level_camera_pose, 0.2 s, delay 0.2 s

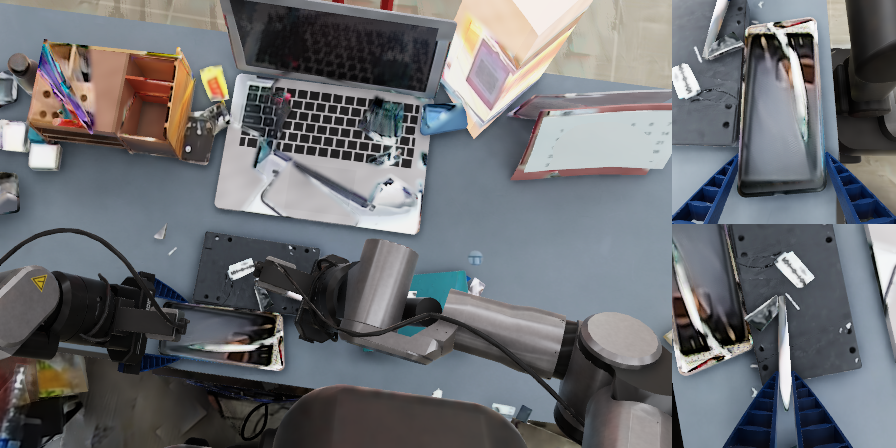R -39 1131 140, -34 94 11, 31 0 95, 12. L -242 1148 97, 58 81 -6, -11 0 -99, 81. Camera 1163, 0 98 22, 100 0 0
R490783285466594511531500595012 L440787274558581494489500401081

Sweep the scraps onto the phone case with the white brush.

R486783272466594510530500595009 L440787274558581494489500401040
